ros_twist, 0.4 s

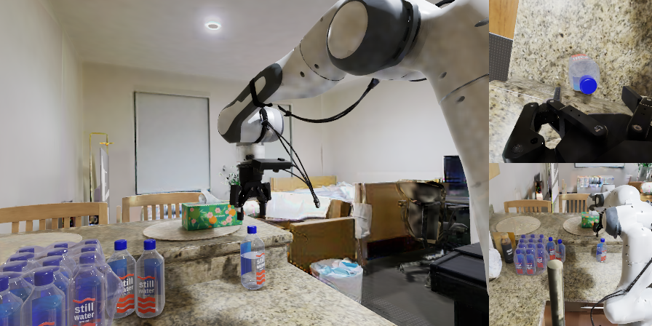R 612 -183 205, -2 -1 -100, 4 100 -1, 88. Camera 37 403 360, 72 -70 1, -70 -72 -2

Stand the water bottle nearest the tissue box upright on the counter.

twist: {linear: {x: 0.005, y: -0.003, z: -0.025}, angular: {x: 0.00, y: 0.00, z: 0.00}}
gripper: {position: 0.088}
